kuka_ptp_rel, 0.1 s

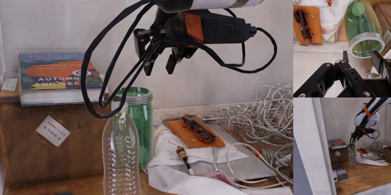R joints 5 42 2 -82 -2 157 4, 849 99 230, 52 7 -85, -9 100 3, 44. Camera 142 350 405, 91 -29 -30, -30 -95 0

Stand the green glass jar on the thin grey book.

PTP_REL {A1 0.06, A2 1.03, A3 -0.06, A4 1.45, A5 -0.04, A6 -0.31, A7 -0.04}
GRIP(43.9)
